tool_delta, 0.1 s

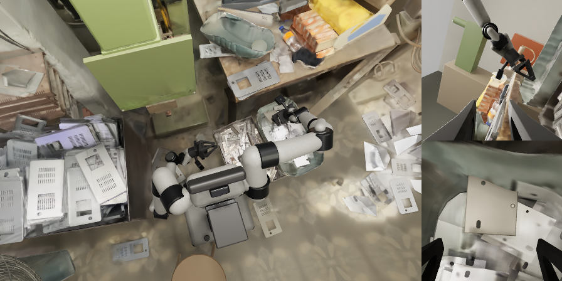R 381 1332 528, -24 92 30, 83 4 56, 88. L 14 1251 332, 92 -32 23, 38 88 -28, 30. Camera 1302, 0 96 28, 100 0 0

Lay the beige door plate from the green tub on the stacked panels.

R497498504500500500501 L500500500500500500501
